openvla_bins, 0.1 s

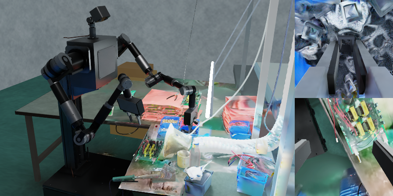R -69 134 1690, 20 81 55, 77 21 -60, 58. L 282 222 1936, -1 94 34, -46 30 -84, 11. Camera 924, 0 -94 -34

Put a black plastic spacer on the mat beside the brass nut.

128 128 128 128 128 128 181 127 122 125 128 127 128 20
